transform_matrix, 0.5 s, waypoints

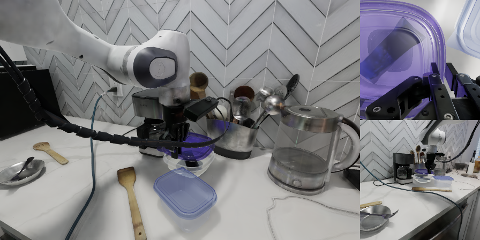R 641 -148 101, 0 1 -100, -100 -1 0, 16. Camera 242 -422 400, 78 51 -36, 53 -84 -3
matrix: 0.009 -1.000 0.004 0.641 -1.000 -0.009 0.007 -0.148 -0.007 -0.004 -1.000 0.101; gripper: 0.016

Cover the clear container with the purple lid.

matrix: -0.006 -1.000 0.002 0.648 -1.000 0.006 0.005 -0.146 -0.005 -0.002 -1.000 0.075; gripper: 0.000
